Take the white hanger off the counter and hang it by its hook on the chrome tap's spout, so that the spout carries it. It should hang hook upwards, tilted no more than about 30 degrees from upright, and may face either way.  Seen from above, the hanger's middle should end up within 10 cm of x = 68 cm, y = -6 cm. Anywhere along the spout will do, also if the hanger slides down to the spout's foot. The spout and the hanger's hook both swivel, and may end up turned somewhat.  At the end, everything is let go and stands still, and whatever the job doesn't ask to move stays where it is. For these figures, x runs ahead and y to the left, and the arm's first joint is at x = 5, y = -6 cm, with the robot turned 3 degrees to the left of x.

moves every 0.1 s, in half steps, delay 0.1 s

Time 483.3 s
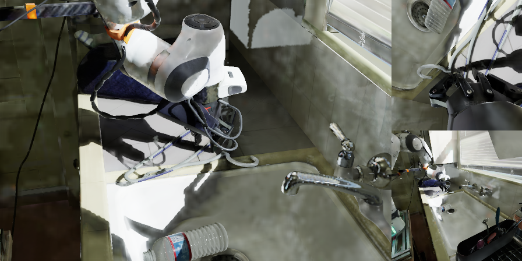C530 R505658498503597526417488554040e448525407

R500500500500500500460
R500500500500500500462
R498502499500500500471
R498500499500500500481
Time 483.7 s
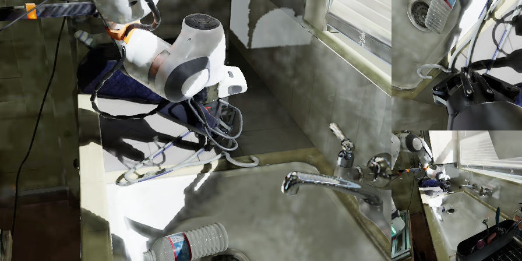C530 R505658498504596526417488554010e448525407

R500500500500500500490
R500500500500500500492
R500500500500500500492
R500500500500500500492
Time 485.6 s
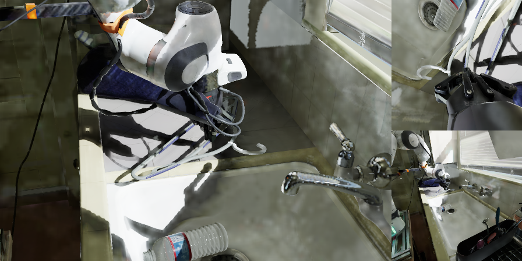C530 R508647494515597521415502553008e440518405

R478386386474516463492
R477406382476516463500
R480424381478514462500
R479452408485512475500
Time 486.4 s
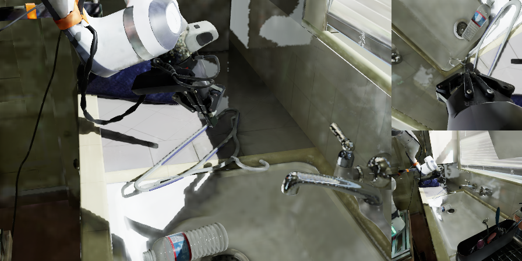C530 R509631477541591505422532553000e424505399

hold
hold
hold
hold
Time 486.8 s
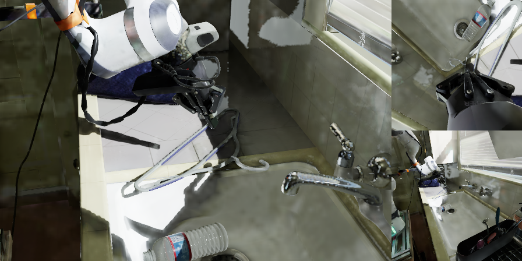C530 R509630478542591505422533553000e424506399

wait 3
R500510506501500506540
R500520515503500514540
R501538529506500525538
R504552542507498535529
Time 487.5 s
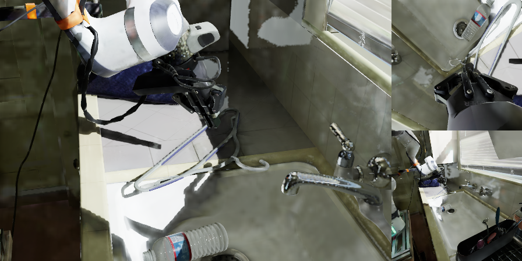C530 R509631478539592506421530554016e425506400

R508564549508496541520
R510566549506494542512
R508554539504494534500
R505546536503494530500
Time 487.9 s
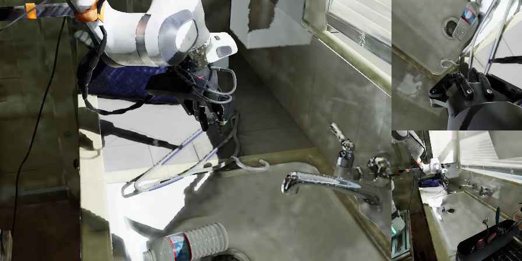C530 R510639484523597510417514555040e432511403

R498538533505494528500
R495530530505496528500
R494526526504496526500
R496522524503496522500
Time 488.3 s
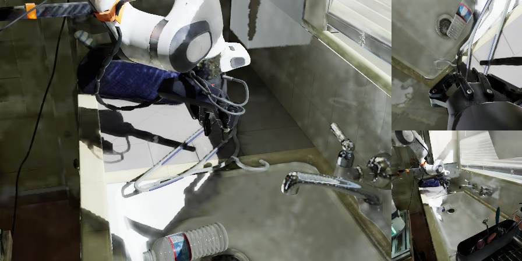C530 R511645488513598512416504554040e439516405

R493520522505496519500
R491518521505496519500
R490518519505496519500
R490516519505496519500
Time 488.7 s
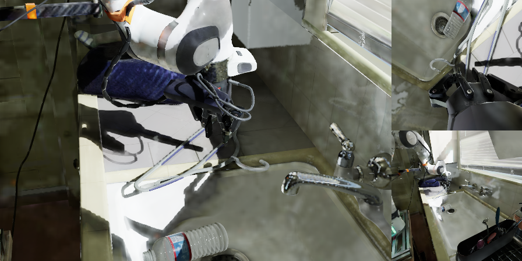C530 R511647490507599513416499554040e442519406

R491510515504496517500
R490506511503496514500
R490502509503496512500
R487500507503496512500
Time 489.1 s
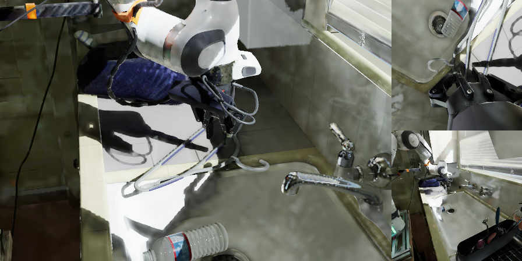C530 R512649491504599513416496554040e444521407

R485500506503496512500
R487500505502496510500
R490500502502498508500
R494500501
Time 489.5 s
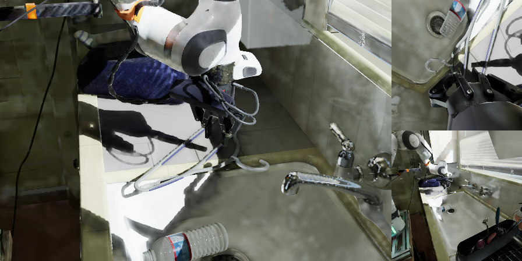C530 R511649492500599514415493553040e445522407

hold
hold
hold
hold
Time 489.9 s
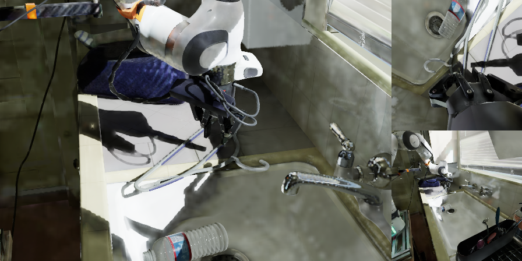C530 R510649492498599514415491552040e445522407

R500506500
R500512498500498500500
R498518499
R498520500
R500520500
R500520502501498498500
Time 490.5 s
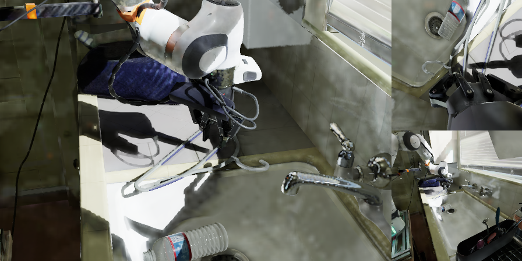C530 R509652492497599513415491551040e446523407

R503518503
R505518505
R505518505
R508516506
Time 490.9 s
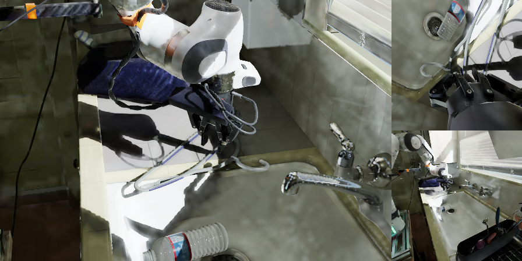C530 R509655491497599513414490551040e447524408

R508518506
R508518506
R507516504
R507516504
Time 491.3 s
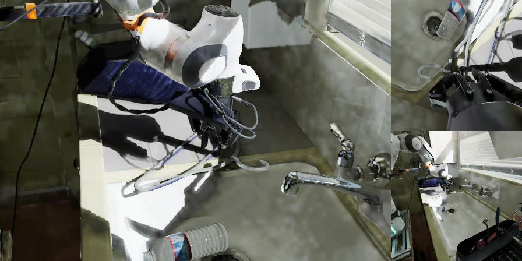C530 R508657491496599513414490551040e447525408

R507516504
R507518504
R507520504
R507526504
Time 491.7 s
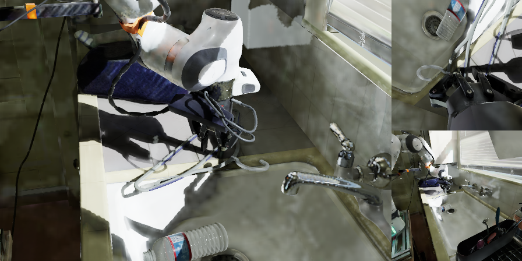C530 R508658492496599513414490551040e448526409

R500500500500500500500
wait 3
R500500500500500500460
R500500500500500500460
R500500498500500500462
R500502498500500500471
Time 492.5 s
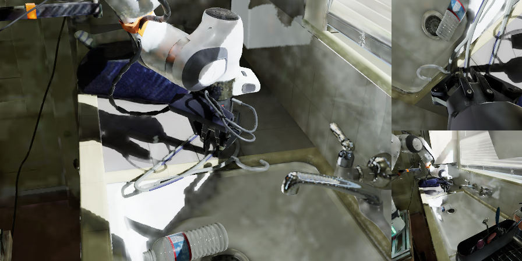C530 R509658492496599513415490551024e448526409

R500502498500500500481
R500502498500500500490
R500500498500500500492
R500500498500500500492
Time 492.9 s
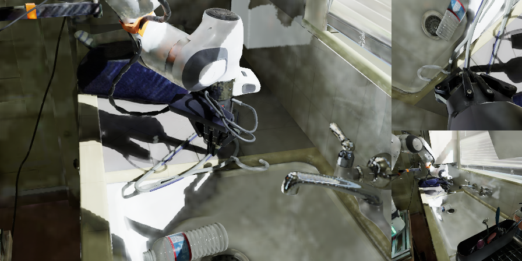C530 R509658492496599514415490551008e447525408

R500500498500500500492
R500500498
R498500499
R498500499
R498500499
R498500499
R500500498
R500500498
R500500498
R497486495
R494472491500500498492
R492444477496498491492
R491416463494496485492
R491390438489494472492
R492374418484494461492
R491376405480494452492
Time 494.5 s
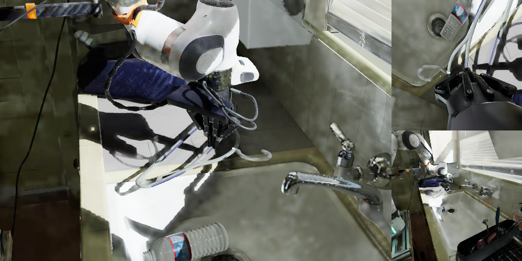C530 R509648487504599510412499547008e442518405

R488384404481496449492
R486402404485496448492
R487418406487496450492
R489434408489494449492
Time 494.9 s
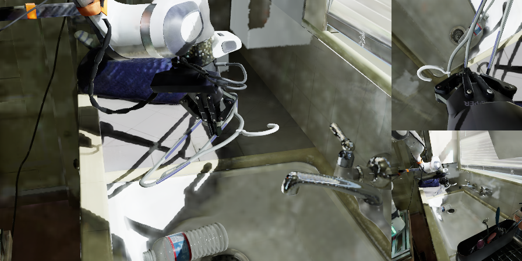C530 R510635475526597500412523542008e431508399

R490444412490494451492
R489454416492492451492
R488460420492492452492
R488468420492492452492
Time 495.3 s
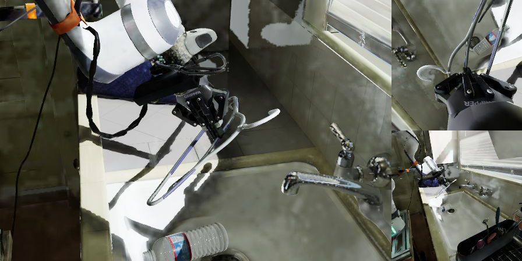C530 R511629462550587493420549534008e423502392

R490472420492492452492
R493476421492492451492
R495478423492492451492
R497480422492492451492
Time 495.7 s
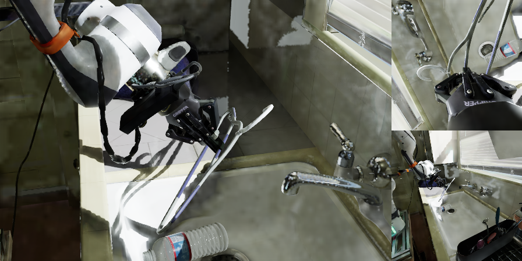C530 R511628449569572489432569524008e420500388

R499482422492490451492
R501486421493490448492
R501488421493488448492
R503492423494486450492
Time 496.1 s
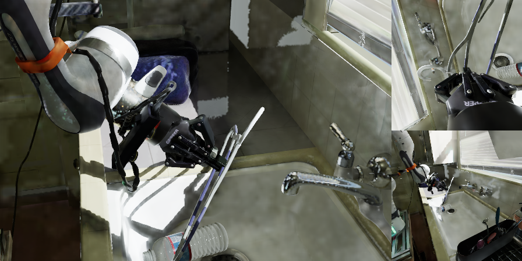C530 R512629434584552486450585514008e419500387

R506498426494486452492
R507500453498488466492
R509506461499488469492
R513504468501488473492
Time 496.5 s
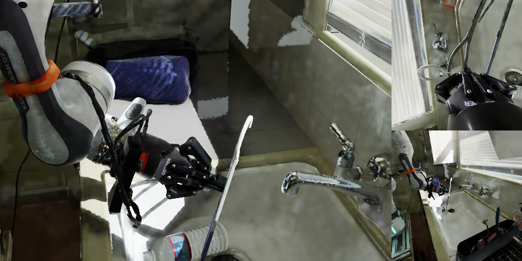C530 R512629420594532486469595505008e420501390

R515506467501488473492
R513508470502490477492
R512506481504490483492
R513504486505490486492
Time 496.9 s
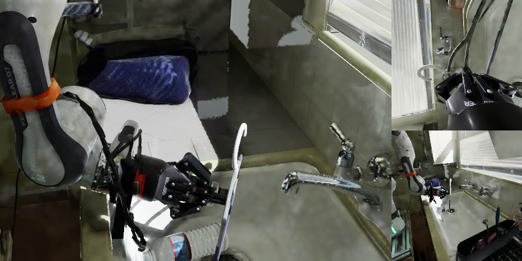C530 R514631413597519488481598500008e423504396

R513502493505492488492
R513500493506492490492
R513500493506492490492
R513500493506492492492
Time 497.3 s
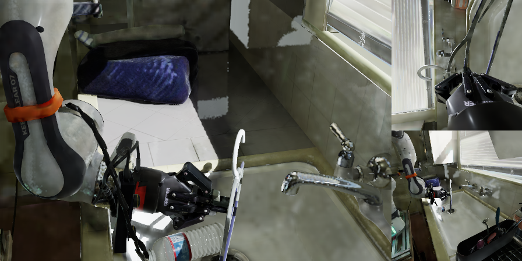C530 R514632410598515489485599498008e425506399

R513500493508492492492
R511500495508492492492
R508498500509492494492
R507498504509492496492
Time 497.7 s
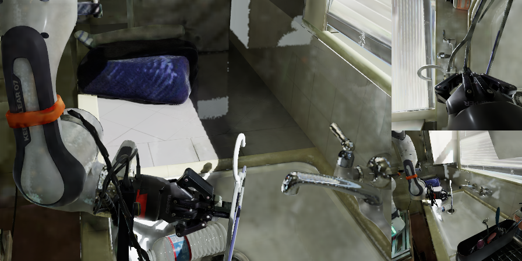C530 R515632407599511490488599496008e427508401

R506496509510494498492
R507494511510494498492
R507494511510494498492
R507494511510494498492
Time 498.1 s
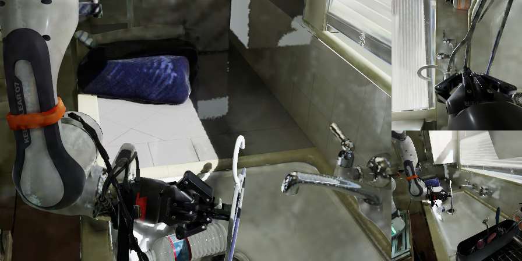C530 R515633407599511490489599497008e428508402

R506494507508496498492
R505496503
R503496503
hold
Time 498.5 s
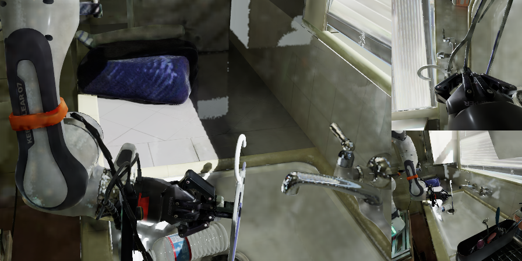C530 R516632408599510492490599500008e428508402

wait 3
R503498487
R506498474498498500492
R511498454
R515496436500496500492
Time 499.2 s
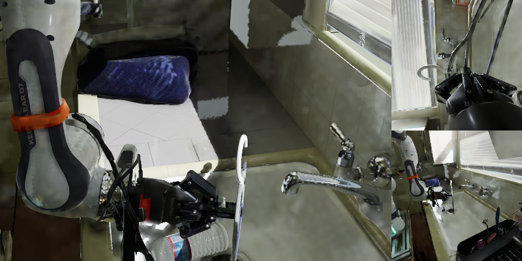C530 R517632406599510494490599500008e429508401

R517496428
R518494423
R523494426500498502492
R526492432
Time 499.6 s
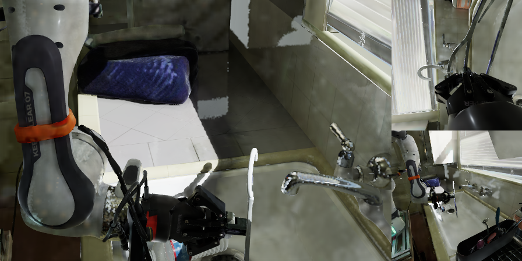C530 R520632397599510496490599499008e431508398

R533492436502498501492
R541492440
R550494454
R562496466
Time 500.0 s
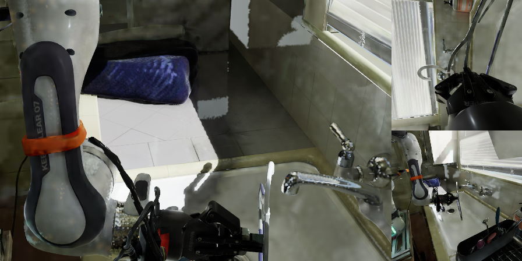C530 R526631386599510498490599500008e435508394

R571500486
R578504499e517518520
R570510524e513522534
R561514545
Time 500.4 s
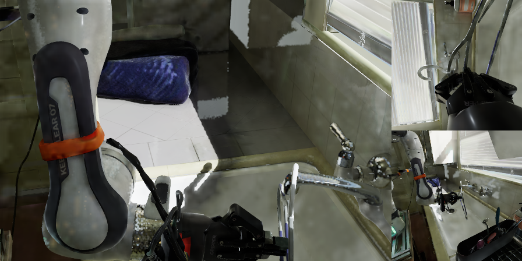C530 R534629384600509497491600501008e436508392

R546522567
R534526568
R523526552
R516538539495504503492
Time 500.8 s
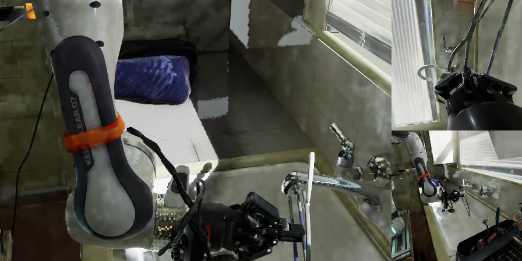C530 R540629392600510499490600502008e437510396

R511544526495504503492
R509546518495504503492
R509538512497506503492
R508536508497506503492e509532545
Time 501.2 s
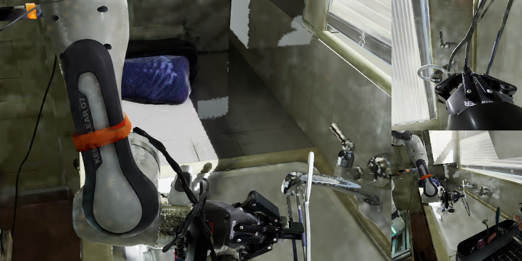C530 R541633396599510500490599500008e438513400

R508534508e507532546
R506534509
R506534507
R507532504
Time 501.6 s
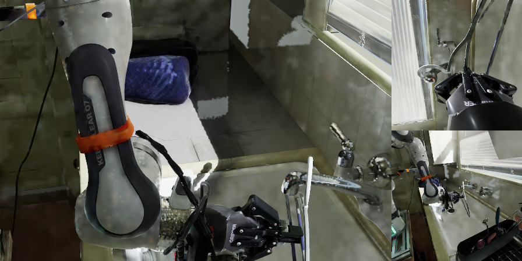C530 R541636397599511500489599500008e439515403

R507532502
R506526500
R507522502
R505516503
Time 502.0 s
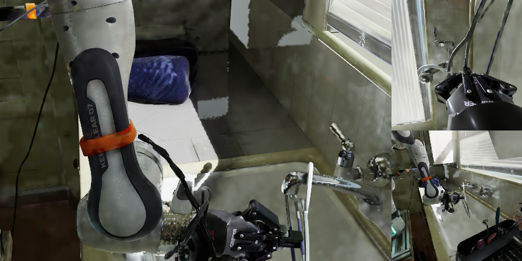C530 R542639397599511500489599499008e440517406

R505514503
R503512503
R503512503
R501512506
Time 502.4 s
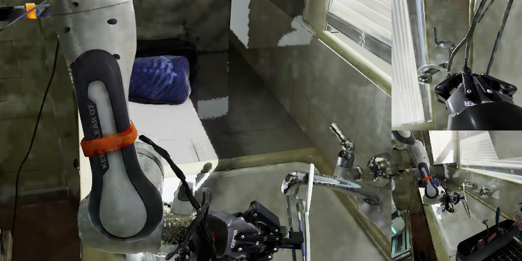C530 R542639397599511499489599500008e440518406

R501512504
R500508502
R500506500
R498504500
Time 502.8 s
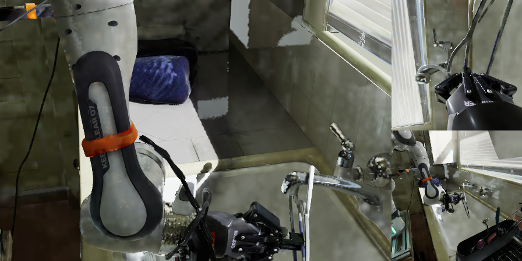C530 R542640397599511497489599500008e440519408

hold
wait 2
R499502502500498500532
R499502502500498500532
R499502502500498500531
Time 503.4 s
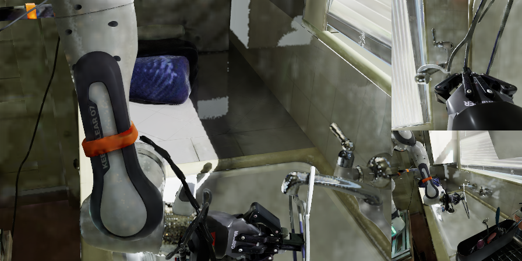C530 R542640398599511497489599500013e440519408

R502498500500500500522
R503494497500500498514
R503494497501500498505
R503494497
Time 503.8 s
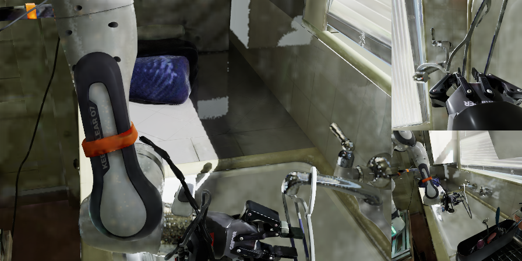C530 R542641398599512497488599500039e441520408

R503494497
R503494497
R503494495
R503494495
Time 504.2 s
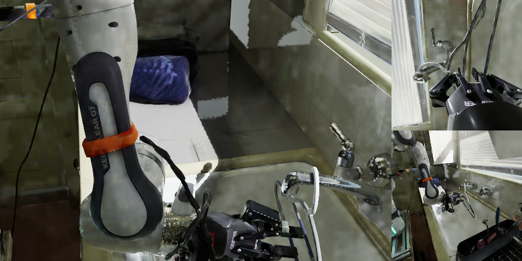C530 R542641398599511497489599500039e441520408

R501496496
hold
R484496502
R468496504
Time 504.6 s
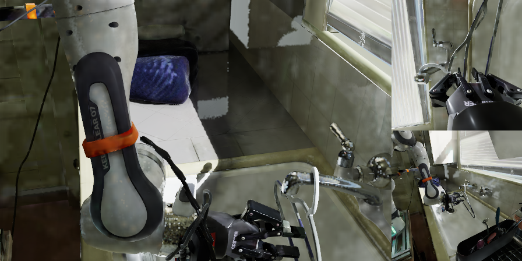C530 R542640398599511497489599500039e441520408

R446492507498498500540
R428488510500500500540
R422484511500500502540
R436482510500502500537
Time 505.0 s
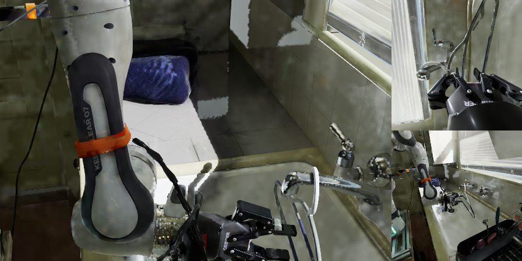C530 R538641398599511498489599499055e440519409

R444480506500502500528
R451480502500504500520
R453480501500504500511
R457482502
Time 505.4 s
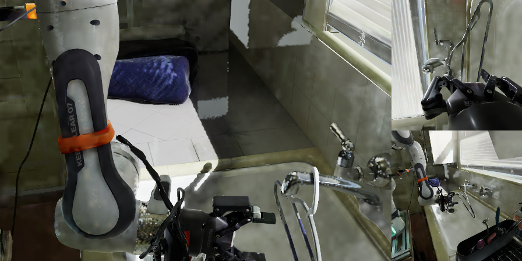C530 R532640399599511499489599500086e437517408

R459482502
R461482501
R461484501
R463484501
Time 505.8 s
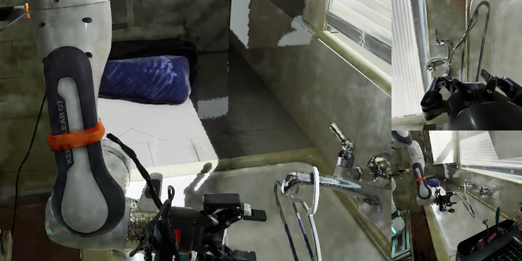C530 R528639400599512499488599500088e435516408

R468484502
R473484501
R479486499
R481486499
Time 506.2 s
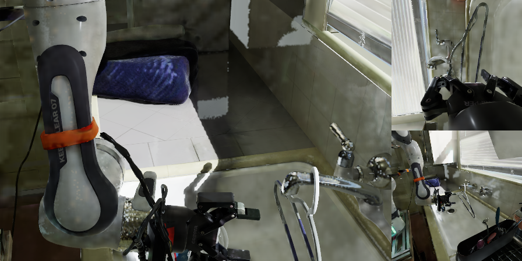C530 R526639400599512499488599501088e434515407

R484488500
R484488500
R486488501
R490490500
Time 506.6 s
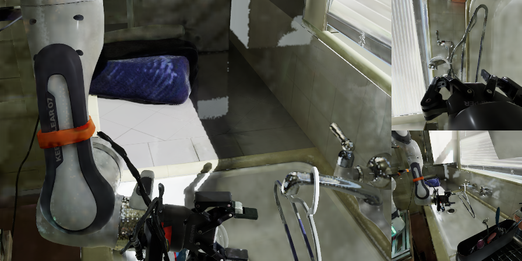C530 R524638400599511498489599501088e433514407

R496494499
hold
hold
hold
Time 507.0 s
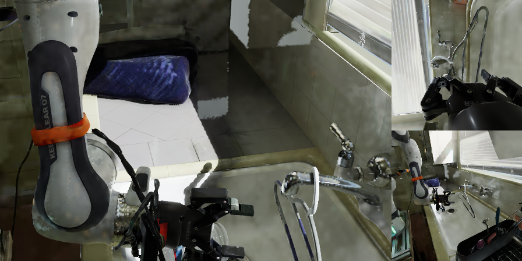C530 R524637400599511497489599500088e432513406

hold
hold
hold
hold
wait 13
